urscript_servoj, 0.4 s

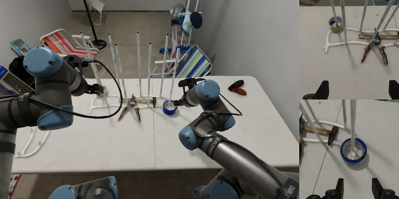R joints -55 -68 -132 -45 79 20, 444 -214 254, 48 9 -87, 22 -98 2, 46. L joints -77 -55 -112 -77 85 11, 376 227 422, 46 0 -89, 0 -100 1, 88. Camera -60 -19 927, 62 -2 -78, -2 -100 1
servoj([-0.9515, -1.1806, -2.2975, -0.7837, 1.3828, 0.3498]) # right
rq_move(122) # right
servoj([-1.3523, -0.9669, -1.9501, -1.3449, 1.4846, 0.1903]) # left
rq_move(0) # left

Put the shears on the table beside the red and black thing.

servoj([-0.7711, -1.4525, -2.2887, -0.5463, 1.3298, 0.4316]) # right
rq_move(121) # right
